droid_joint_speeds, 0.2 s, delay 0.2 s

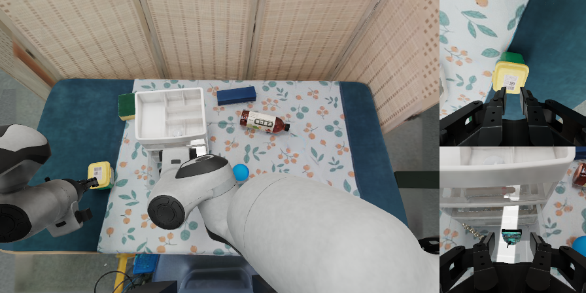R joints 18 5 16 -142 -80 160 63, 440 53 161, 57 0 -82, 0 -100 0, 48. L joints 56 -5 -32 -146 149 191 -10, 397 363 162, 45 14 -88, -30 95 0, 20. Camera 189 -43 860, 40 -2 -91, -6 -100 -1

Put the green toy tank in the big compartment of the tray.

[0.01, 0.20, -0.05, 0.13, -0.23, 0.00, 0.18, 0.44, 0.00, 0.00, 0.00, 0.00, 0.00, 0.00, 0.00, 0.77]
